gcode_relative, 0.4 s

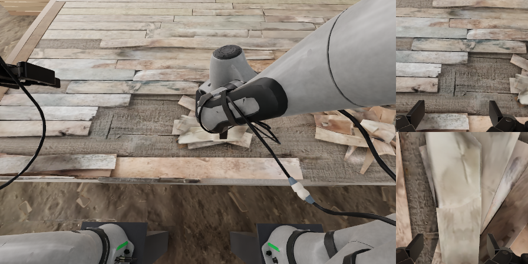R 418 -92 68, -5 -7 -100, 100 -1 -5, 90. L 351 365 391, 49 -1 -87, 2 -100 2, 90. Camera 72 4 706, 46 0 -89, 1 -100 0

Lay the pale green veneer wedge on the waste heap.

T1 G91 G1 X0.7 Y-7.4 Z-17.8 A0.5 B-1.4 C0.4 S89.6
